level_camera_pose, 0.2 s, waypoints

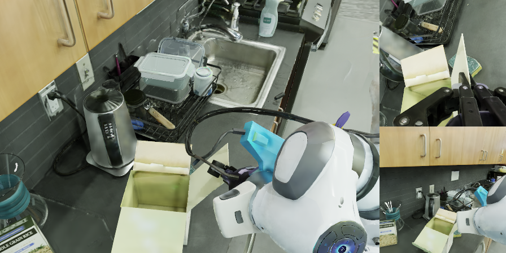R 71 536 426, -28 56 78, 83 55 -9, 3. Camera 801, 0 69 72, 100 0 0
R518634357472556578583555491003

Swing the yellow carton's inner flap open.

R515634355472556578583555491001
